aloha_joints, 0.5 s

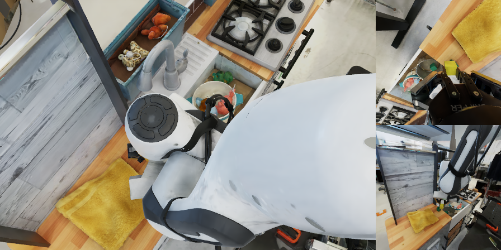R joints 34 54 -15 -111 18 166 54, 585 156 190, 12 -9 -99, 71 70 2, 30. Camera 401 295 948, 22 -28 -93, -79 -61 0
[0.597, 0.936, -0.268, -1.929, 0.308, 2.904, 0.941, 0.33]

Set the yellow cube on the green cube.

[0.590, 1.006, -0.300, -1.782, 0.288, 2.795, 0.946, 0.00]
